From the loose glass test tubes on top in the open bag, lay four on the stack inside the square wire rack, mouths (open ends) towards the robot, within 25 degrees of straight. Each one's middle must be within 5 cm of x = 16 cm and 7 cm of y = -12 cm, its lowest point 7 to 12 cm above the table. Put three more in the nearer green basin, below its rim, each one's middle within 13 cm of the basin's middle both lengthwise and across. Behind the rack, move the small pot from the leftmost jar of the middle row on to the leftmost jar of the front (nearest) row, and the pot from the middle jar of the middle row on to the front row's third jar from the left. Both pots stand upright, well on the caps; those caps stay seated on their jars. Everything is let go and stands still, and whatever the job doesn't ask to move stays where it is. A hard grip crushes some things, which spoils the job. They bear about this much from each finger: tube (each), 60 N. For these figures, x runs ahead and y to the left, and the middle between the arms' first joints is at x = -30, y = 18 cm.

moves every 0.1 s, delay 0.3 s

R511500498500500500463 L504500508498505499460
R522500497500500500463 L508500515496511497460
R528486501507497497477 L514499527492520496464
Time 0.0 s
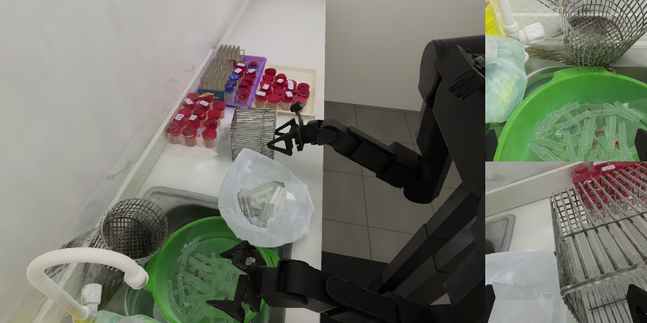C547 R522655419408535520531528591099e638667394 L484656310409536521522499598099e595667272

R527468509515494496500e521490537 L517495533488526496484
R497451524521492496500e481498562 L518491538488530496500
R471451528521491492500 L516489538488531496500
R444460529512495495500 L516491536487531496500
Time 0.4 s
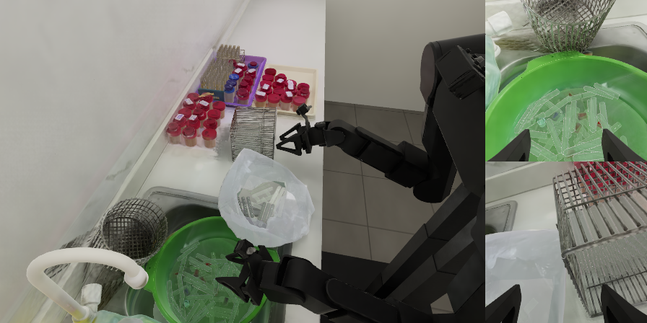C547 R530653419409538518527520594060e639665400 L490659320421547539547506588048e590665266

R439482527503499492500 L516493536487531496500
R439505523498500486500 L515497535487531495500
R438506524498500486500 L514501534487530494500
R436502526498500487500 L513502533486529494500
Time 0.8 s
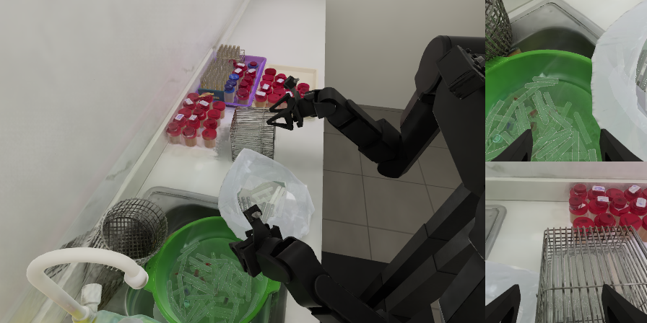C547 R514639429414547517520500598061e618664421 L499656337449561561582514555048e573659258

R437505526497500486500 L514503534486530493500
R439508526497500485500 L514503536486530494500e433463514
R440510526497501484500 L514503538486530493500e433457522
R447520522496501480500e447457520 L514513533486527495500
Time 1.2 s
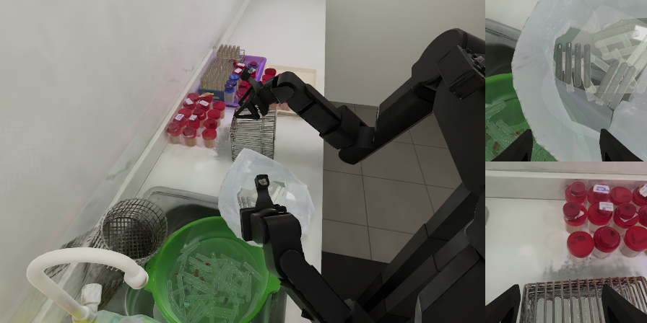C547 R489639438424563515519500598061e590656430 L508655351486576563599511509048e550649260

R454528518495501477500e451455517 L509522531489520496500
R464537517496501476500 L512534526494511495500e481489523
R469540513495502476500 L506541517497503497500e492494510
R479534506496501480500 L498534500496500500500
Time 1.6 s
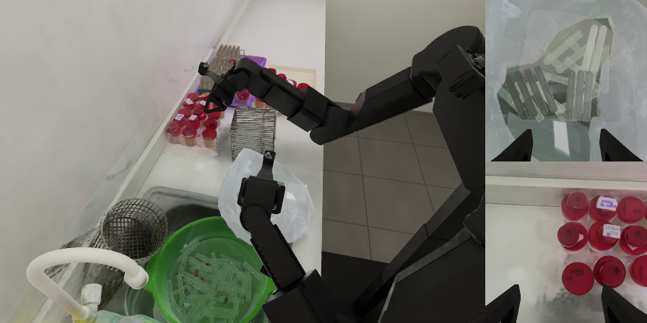C547 R467643445440580511519500598061e567641436 L514658365513586550595503470048e531638268

R485526500496500485500 L498525499
R493516496498500492500 L501514500
R499509497499501496500 L503509499e500499499
R500504496 L503504501e498498499
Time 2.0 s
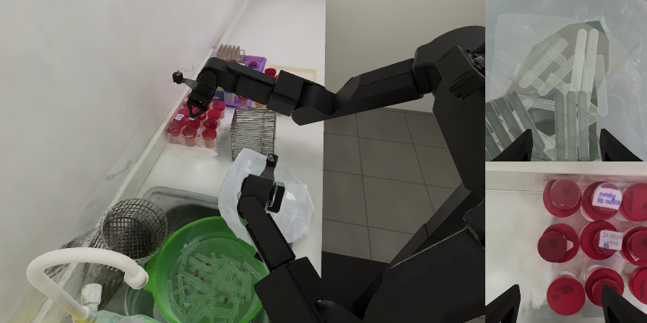C547 R458653450462592508520500598061e554627438 L515669370515587548594502467048e527637274

R500503496 L502503499
R499503496 L498500499
R499503496 L498500498
R500502497 L498500499
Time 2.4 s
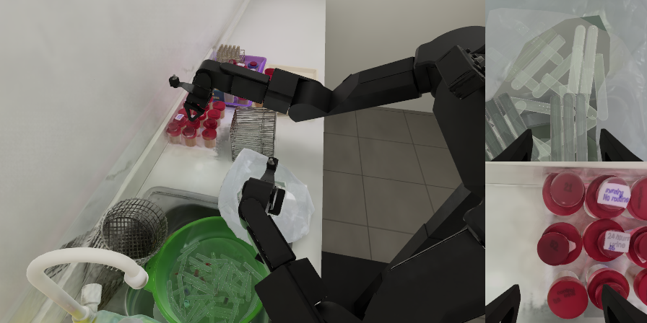C547 R457655451465593507520500598061e552624437 L517672370517586547594500467048e528637274

L498500499
L498500499
L498500499
hold
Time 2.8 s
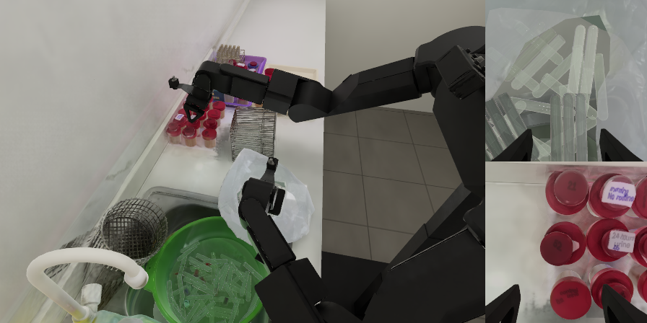C547 R457656450465594507520500598061e552624437 L517672370517586547594500467048e528637274

hold
hold
hold
R496510499 L503509501
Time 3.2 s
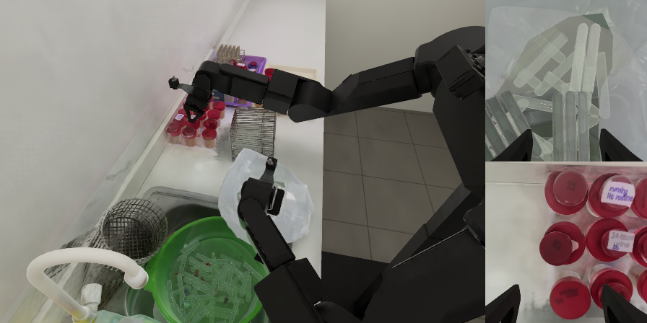C547 R457656450465594507520500598061e551624437 L516672370517587547594500467048e528637274

R492520498500499499500 L506517502500499500500
R492531496499499496500 L509523503
R491533498499500496500 L514525504500499498500
R494527500499501496500 L512522505
R498523501499501496500 L511516508
R497518501 L509513508
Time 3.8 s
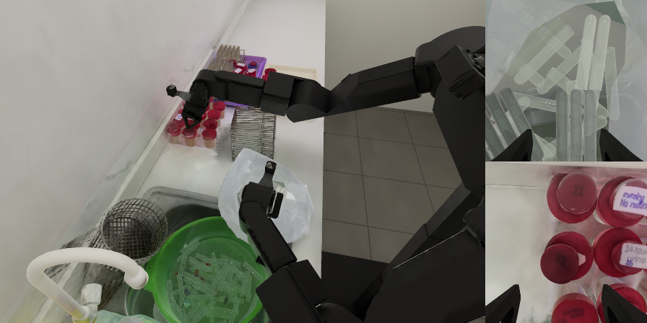C547 R453665449465593507519499598061e548622435 L516678370513587547595502469048e529638274

R497516501 L509514507
R499509500 L510511505
R502504500 L510507505
R501501501 L509503505
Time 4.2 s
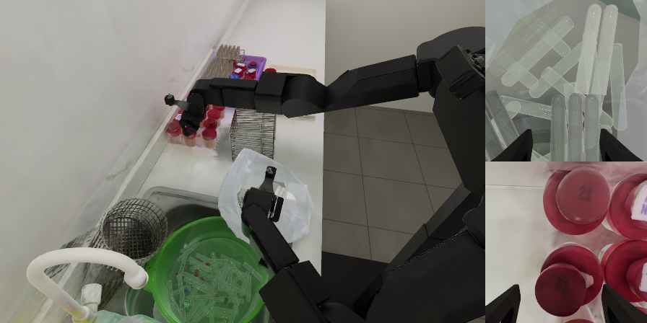C547 R451672449466594507520499598061e545617434 L516682371513587548595502470048e531640275

L509503505
L509503505
L509503505
R499498501 L507502504
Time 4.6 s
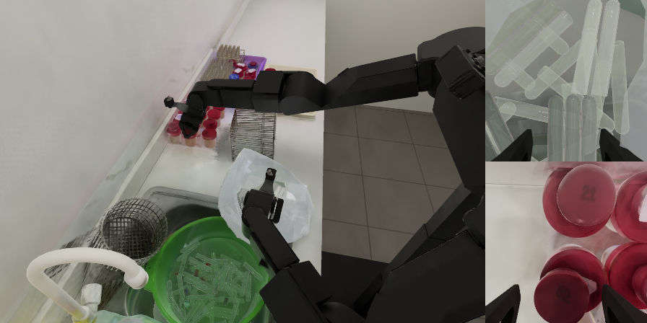C547 R451673449468595507520500598061e543615433 L516683371514587547595501470048e531641275

L503501501
hold
hold
hold
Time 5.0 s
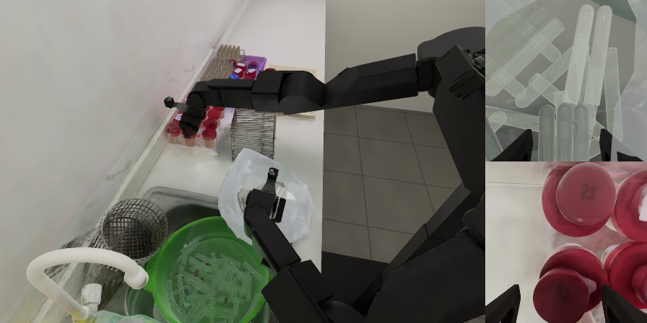C547 R451673449468595507520500598061e543615433 L518684372515587548595500469048e532642276

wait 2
L500498501
L499495501
R501500500500500500467 L500495501500500500478
R501500500500500500467 L499496501501500500478
R500500500500500501481 L500495502501500500489
R499498500500500501493 L500495501501500500495
R500499500500500501493 L500495502501501500494
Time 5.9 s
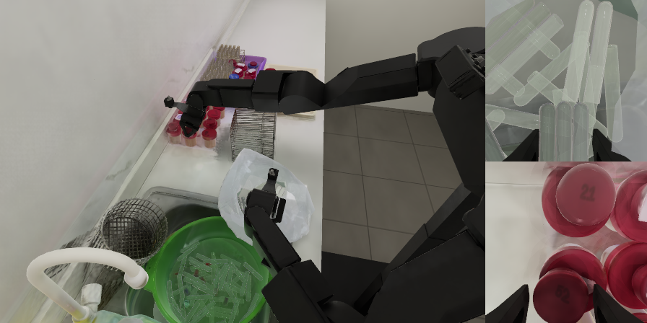C547 R451673449468595507520500598035e543615433 L518684372515587546595500469032e532642276

R501501500499500500493 L500495502501501500494
R501497500 L500485501501500500505
R501492500 L500477501
R502483500 L494462498
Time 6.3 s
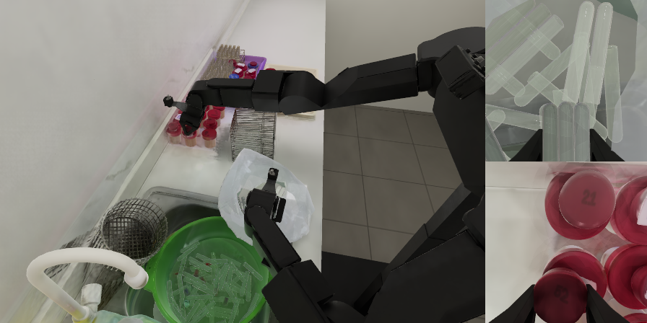C547 R450672449467594507520500598035e543615433 L519684372515587547595500469032e531641276

R504478502 L487452493
R514484506500501503490 L471451479501497504500
R524491509 L461458465501494503500e480461465
R529497508500501503490 L452481453499486503500e490466455
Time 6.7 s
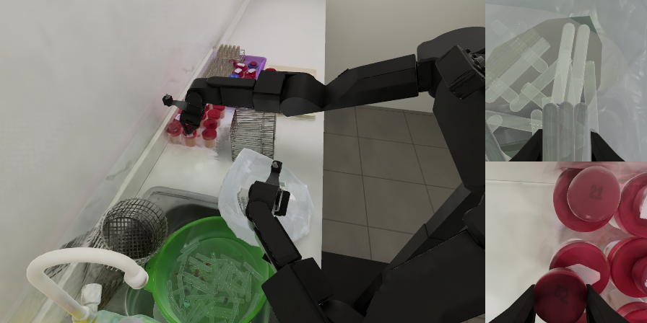C547 R452668447470595506518499598035e546619434 L521672372519587546595497468032e529638273

R529497507 L448500447497482504500
R524494507499500504490 L454511449498482501500
R521494507499500504490 L454514449499480499500
R514503507 L451523448498479500500
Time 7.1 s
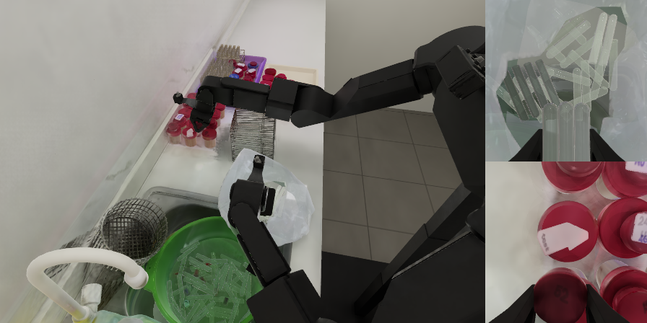C547 R464668448471595507519499598035e556630436 L504661358508586550598501482032e525628262

R506510505 L453531448497480500500
R502511503 L469547461498486498500
R502511503 L479558472498491498500
R503512503e502497506 L492564482497495496500
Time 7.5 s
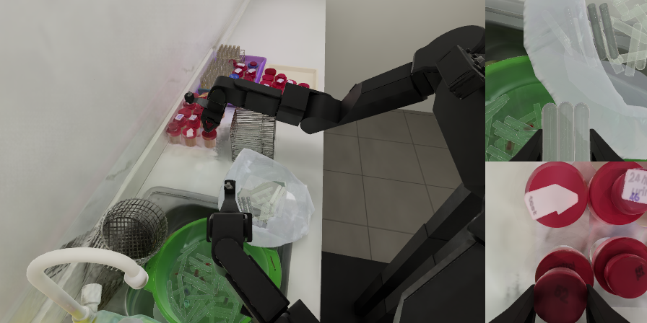C547 R469669449467594507519499598035e562636438 L488667342496585552600502506032e530627253

R504514503e502497507 L497562490497497497500
R506511507501501497490 L501550497498498497500
R505508506 L502541495498498497500
R504506505 L499531492498498499500
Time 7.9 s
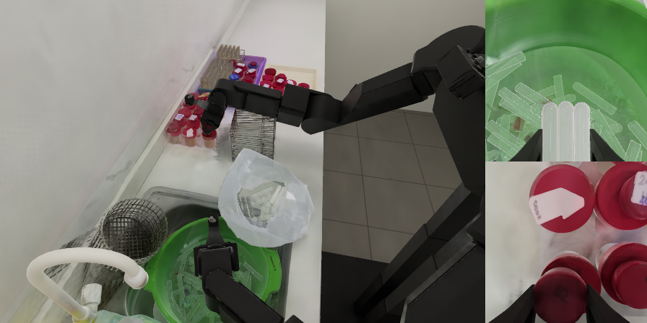C547 R468671448466594506518501598035e563636438 L482688336491585551599503513032e532630252

R504506504 L499525492498498499500
R504505504 L500517493
R504505504 L501510495
R503504504 L500506495
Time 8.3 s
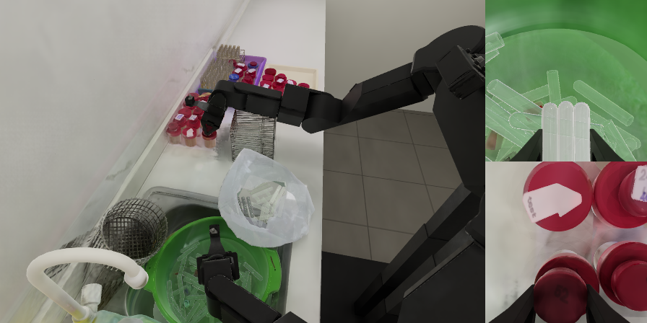C547 R468672449466594506519500598035e563636439 L482699336491585551599502514032e533633256

R502503503 L500506495
R501502501 L500506495
L500506495
L501505497
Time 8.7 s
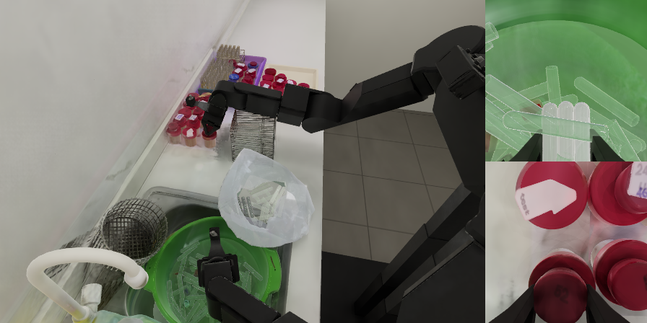C547 R469673450467594506519500598035e563636439 L482700336492586551599501514032e533634257

L501503498
L501502499
hold
hold
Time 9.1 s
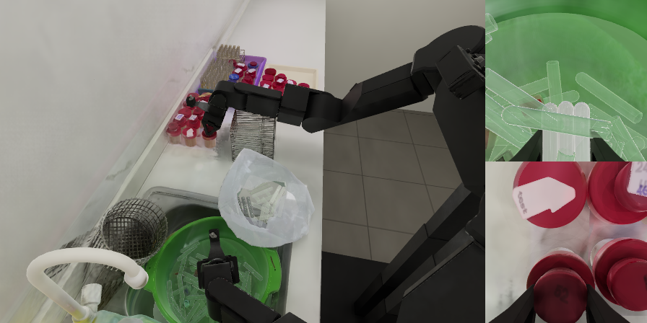C547 R469673450468594506520500598035e563636439 L482701335492586550599501515032e533634257

R500500500500500500518 L500500500500500500515
R500500500500500500518 L500500500500500500515
R500499500500500500513 L500500500500500500510
hold
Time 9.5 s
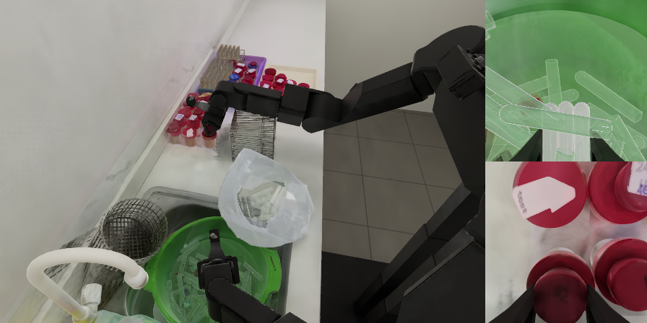C547 R469673450468594506520500598039e563636439 L482702335492586550599501515036e533634257

hold
hold
hold
R500493500 L500488500
